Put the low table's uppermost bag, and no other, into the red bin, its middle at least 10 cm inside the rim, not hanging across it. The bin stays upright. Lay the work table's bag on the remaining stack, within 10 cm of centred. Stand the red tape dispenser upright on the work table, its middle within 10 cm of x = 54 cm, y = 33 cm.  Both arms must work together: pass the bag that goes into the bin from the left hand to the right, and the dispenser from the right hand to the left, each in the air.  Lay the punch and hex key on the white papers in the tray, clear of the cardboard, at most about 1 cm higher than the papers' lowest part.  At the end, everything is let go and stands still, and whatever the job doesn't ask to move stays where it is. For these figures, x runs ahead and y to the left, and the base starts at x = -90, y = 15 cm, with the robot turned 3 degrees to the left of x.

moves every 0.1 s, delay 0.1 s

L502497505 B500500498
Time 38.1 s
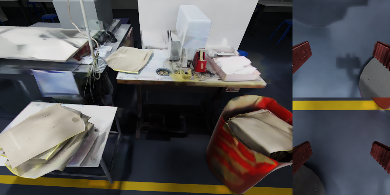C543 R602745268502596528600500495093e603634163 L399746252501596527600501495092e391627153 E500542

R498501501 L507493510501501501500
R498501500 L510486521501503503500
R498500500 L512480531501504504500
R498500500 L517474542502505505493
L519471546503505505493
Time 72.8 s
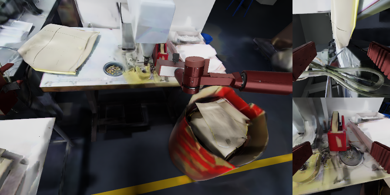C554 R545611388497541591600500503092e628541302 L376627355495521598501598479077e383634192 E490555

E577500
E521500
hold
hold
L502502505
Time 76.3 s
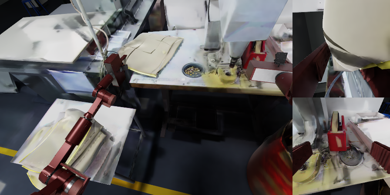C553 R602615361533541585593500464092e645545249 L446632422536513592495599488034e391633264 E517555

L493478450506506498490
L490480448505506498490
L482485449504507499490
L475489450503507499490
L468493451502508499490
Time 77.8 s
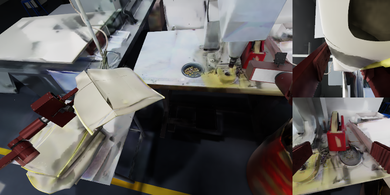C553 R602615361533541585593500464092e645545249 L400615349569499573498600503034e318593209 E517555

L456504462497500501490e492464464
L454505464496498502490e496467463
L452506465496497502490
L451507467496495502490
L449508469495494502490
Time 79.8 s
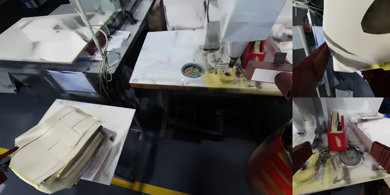C553 R602615361533541585593500464092e645545249 L318648296527550582483586452034e322551168 E517555

L492523492495497501490
L495518494497498501490
L496513497497498501490
L498505499499499500540
L500501500500499499540
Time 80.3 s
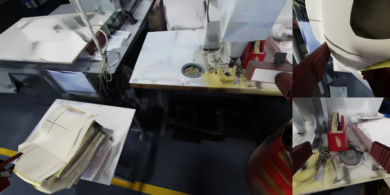C553 R602615361533541585593500464092e645545249 L315658292522557579483582445039e322553168 E517555

L500500500500500499536
L500499500500500500509
hold
hold
hold
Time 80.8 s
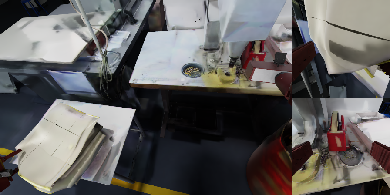C553 R602615361533541585593500464092e645545249 L314659292521558579484582445079e322553168 E517555

hold
hold
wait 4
R501501505500499500500 L500497496
R503503510500498499500 L498495492
R507508521501496499500 L496491486
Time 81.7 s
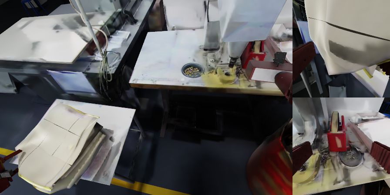C553 R602615362532541585594500465092e645545249 L315659291522558579484582444079e323552167 E517555

R510512531502494500500 L495487481
R512513535502493500500 L494485479
R512513535501493499500 L494484479
R511513532501495499500 L495482480
R508512529 L495480480
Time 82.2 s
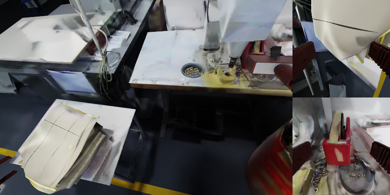C553 R608621379523538589597500475092e644549250 L312651282522558579484582444079e326544163 E517555

R506511525 L495479482
R504510523 L495479483
R504509522 L496484488
R504509523 L497490492
R504509523 L499495496
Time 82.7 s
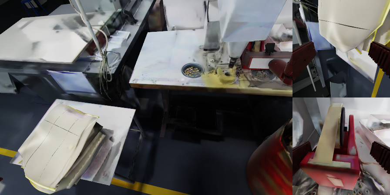C553 R612626392522538590597500476092e638555255 L310641274522558579484582444079e330534159 E517555

R504510522
R503507516
R501505511
R500502506
hold
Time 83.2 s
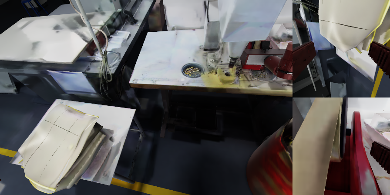C553 R613630400522538590597500476092e631559258 L310641273522558579484582444079e330533159 E517555

hold
hold
R500499500500499500460
R500499500500499500460
R501500500500500500460
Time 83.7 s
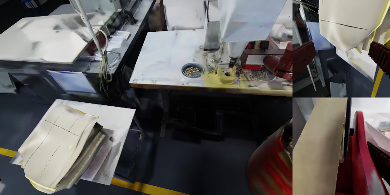C553 R613630401521538590597500477071e631559259 L310641273522558579484582444079e330533159 E517555

R500499500500500500460
R500499500500500500460
R500499500500500500460
R500495497 L505498504500501499500
R501490493 L510496507500503497500
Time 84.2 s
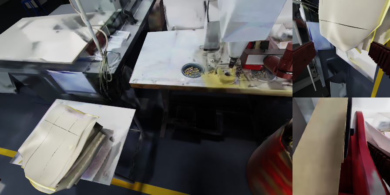C553 R613630400521538590597500477069e632558258 L310641273522558579485582444079e330532160 E517555

R502485486500499500460 L523490514500506495500
R502482481500498501460 L533485520500508493500
R503484470500495500460 L542480525500509491500
R503487460500493500460 L547478528499510491500
R503491452500492500490 L549478529499512490500
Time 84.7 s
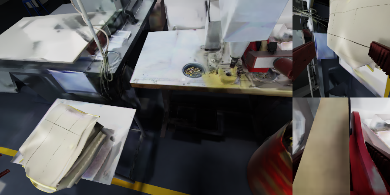C553 R612626388516540590599500483066e643552250 L326633282538554575488583446079e325527167 E517555

R503490450500491500490 L549478529500512490500
R502491449499491500490 L549478529500511490500e484498528
R502491449499491500490 L549478529500511490500
R501492448499490500490 L549478529500512490500
R500492448499490500490 L550478529499512490500
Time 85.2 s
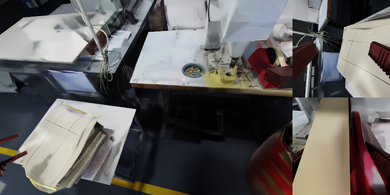C553 R612622361500542591600500500066e661544230 L351622297562546564493584447079e317524183 E517555

R497493447498489500490 L551480528497511491500
R494494446498489500490 L551482526496511492500e486502540
R490495446498488500490 L552485524494511493500e487502544
R487497447497487500490 L553486523492511493500
R479497457498485500490 L556489521490512494500
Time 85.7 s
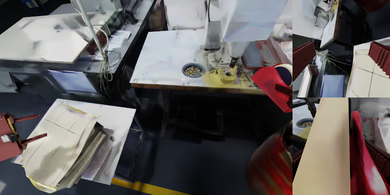C553 R608621333480546587597500522066e672537209 L378612311580539547496580441079e310524206 E517555

R472497468499484501490 L557492519488512496500
R461497483500483501490 L558493518487511497500
R452497494500481501490 L557494517487510498500e501505557
R445498504501480502490 L558493515486508499500e504507553
R442498510501480502490 L557490517487506500500
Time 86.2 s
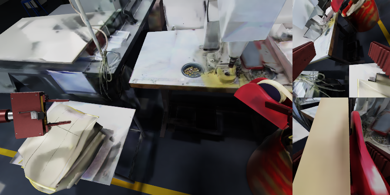C553 R588620321453546575585501552066e671532207 L408607321589541521489564424079e309523236 E517555

R440499511501479502490 L557489515488504502500
R439498511502479502490 L558489514488502503500
R438499511502479502490 L558488513487501504505
R439499511501479502490 L557487513487500506505
R439499510501479502490 L558486513489499506500
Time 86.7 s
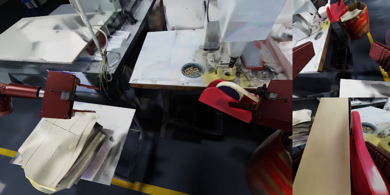C553 R558620327427542553560502580066e660534229 L437603328587549506483541410083e317523262 E517555

R439498510501479502490 L558486513489499506500
R439498509501480502490 L557486513488499506500
R441498510501480502490 L558486512488499506500e553471547
R450499508501483502490 L557486512488499506506e558469543
R458499506501486501490 L556486512488499507506
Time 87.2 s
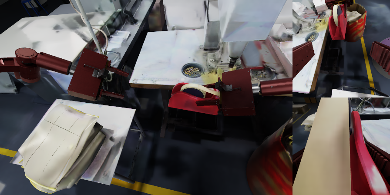C553 R528620332411539524526501596066e641538252 L467596335581559497484517403086e338515287 E517555

R473499504500491501490 L547488509491499505500
R483498503500495501490 L539490507493499504500
R492498500 L526494504494500503500
R497498501 L516497503497500502500
R499498500 L507499501
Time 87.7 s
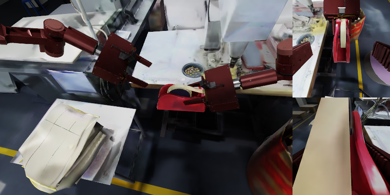C553 R518620334409538513515500599066e630541259 L488591339576564489485501401090e360506299 E517555

R499498500 L502499500
R499498501
R499498501
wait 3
L504504500
L509508499
L518516496
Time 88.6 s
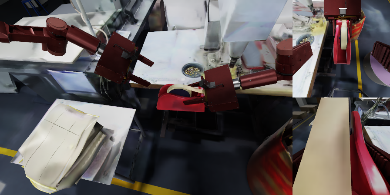C553 R518620334408538513515500599066e630541259 L489591339576564489485500401090e363506300 E517555

L526523495
L528526494
L528525494
L524522495
L522519495
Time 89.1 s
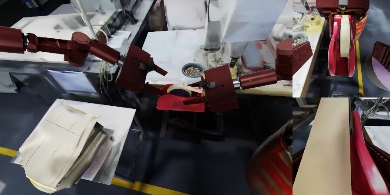C553 R518620334408538513515500599066e630541259 L502604337575565489486499401090e372512307 E517555

L521518496
L521518496
L521517496
L520517497
L515513497
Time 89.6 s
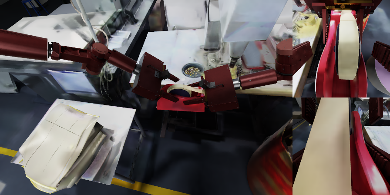C553 R518620334408538513515500599066e630541259 L512613335575565489486499401090e381519312 E517555

L510509498
L505504499500501500460
L502501499500501500460
L500500500500500500460
L500499501500500500460
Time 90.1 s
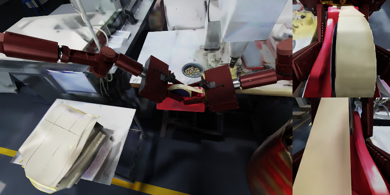C553 R518620334408538513515501599066e630541259 L516616334575565488485499401063e384522314 E517555

L501499500500500500460
L500500500501500500460
hold
hold
hold
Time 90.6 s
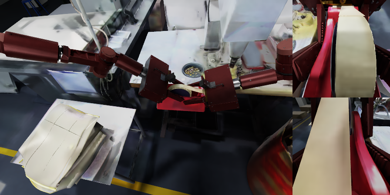C553 R518620334408538514515500599066e630541259 L516616334575565488485500401063e384522314 E517555

hold
R500499500500500500527
R500499500500500500527
R500500500500500500519
hold
hold
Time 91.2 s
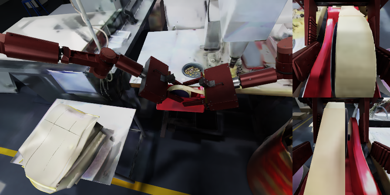C553 R517618334408537514515501599092e631541259 L516618334575565489485500401063e384522314 E517555

hold
R506497499
R511495498
R524490498
R534486497
R542483495
R546481494
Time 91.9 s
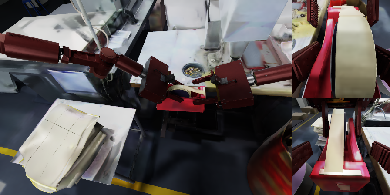C553 R528614332408537513515501599092e636537255 L516617334575565489485500401063e384522314 E517555

R549483493501500496500 L500499504500498500490
R550486491501499492500 L500498508500497500490
R552490488500497486500 L499497522500491500490
R554494486500496481500 L498495534500485500490
R555496485501495477500 L496493548500479500490
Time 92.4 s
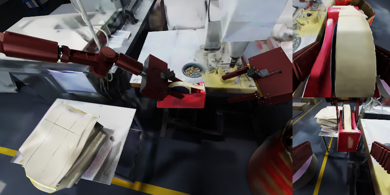C553 R554608327414551510512499599092e644522245 L516616340576565495494499400063e385521314 E517555

R556498483501494475500 L495492556500475500490
R556499484500495475500 L495493560500474500490
R556501485499497475500 L495492561501474500490
R556503487499498476494 L497492560501475500490
R556504489499500477494 L497493560501475500490
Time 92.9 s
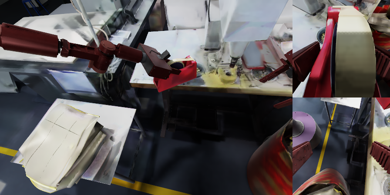C553 R584609318444583504502497600090e638499238 L513613371570565530540499408063e391516313 E517555

R557505490498503478482 L499496559500475500490
R557507491497504479483 L501498559500475500490
R557509494497506480477 L504501558501475501490
R557511495497508481482 L505503557501476501490
R556511495497508481477 L508501546501481500490
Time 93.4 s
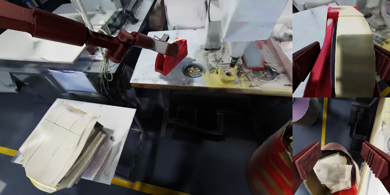C553 R613613313480598501510501600060e627488236 L513613402548566558578499437063e418511309 E517555

R554510496497508482482 L508500538501484500490
R544509497498506485481e487501510 L507499525501490501490
R536508497498505488486e491503509 L508497514502495501490
R524505498499504492494 L503499507
R515503498499502495500 L501499502
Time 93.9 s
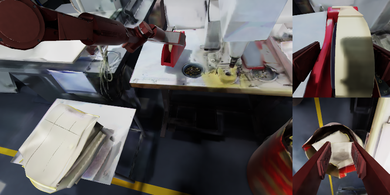C553 R637617311507600498522500598030e619486241 L517614416535565567589499455063e451516297 E517555

R507501499
hold
L500498501
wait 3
B506499504
B510498508
B515497511
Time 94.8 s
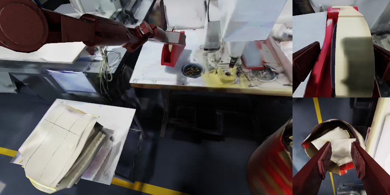C553 R639618312510599497523500597029e618486243 L516614417534565568590499456063e452516297 E517555

B519497513
B520496514
B520496514
B520496514
B520496515
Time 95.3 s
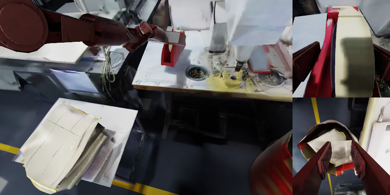C552 R635613313510599497523500597029e613482243 L512609418534565568589499455063e447511298 E517555

B520496515
B520496515
B520496515
B520496515
B520496514
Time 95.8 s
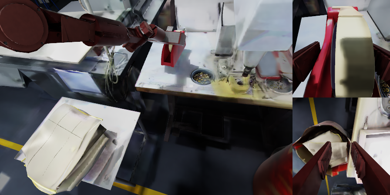C553 R638615310510599497523500597029e617484241 L515611415534565568590499456063e451514295 E517555

B520496515
B520496515
B520496515
B520496515
B520496515
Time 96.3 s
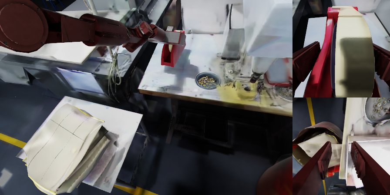C553 R638613310510599497523500597029e617482240 L515609415534565568590499456063e451512294 E517555

B520496515
B515497511
B510497507
B505498503
hold
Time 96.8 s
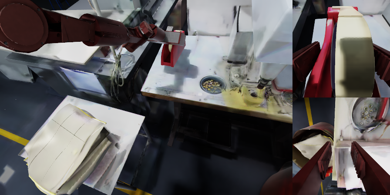C552 R635614309510599497524500597029e613483240 L512610415535565568589499455063e448513295 E517555

hold
hold
L500505504
L499509508
L499515512
L499519514
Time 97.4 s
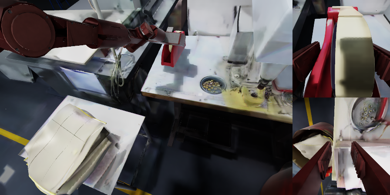C552 R635614309510599497524500597029e613483239 L513612417535565568589499455063e448516296 E517555

L499518510
L499515505
L500511502
L500510500
L500509500e494505505
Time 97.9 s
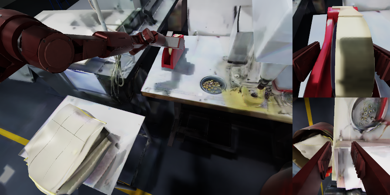C552 R635614309510599497524500597029e613483239 L513620421535565568589499455063e448525299 E517555

L500508500e494504505
L500505500500501500530
L499502500500501500530
L499499501500500500520
hold
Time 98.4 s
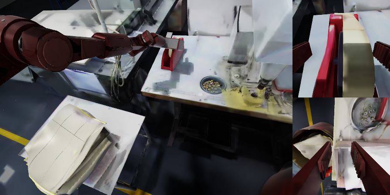C552 R635614309510599497524500597029e613483239 L512621422535564568589500454092e446527301 E517555

hold
hold
hold
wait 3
E330500
E330500
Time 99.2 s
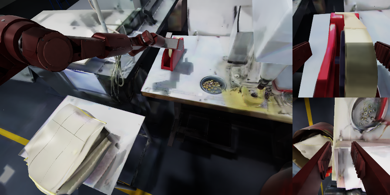C552 R635614309510599497524500597029e613483239 L512621422535564568589500455092e446527301 E514555

E371500
E441500
E487500
hold
hold
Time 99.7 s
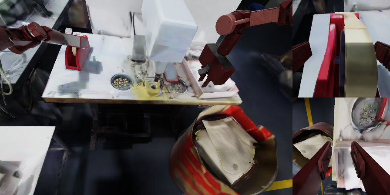C552 R592612362510599502477500597029e604481291 L431618407500564577600500500092e427523269 E483555

R500506500 L500496495
R500511500 L501492491
R501523499 L500483483
R502533499 L499478476
R504537499 L499473474
R506536500500500499500 L499473473
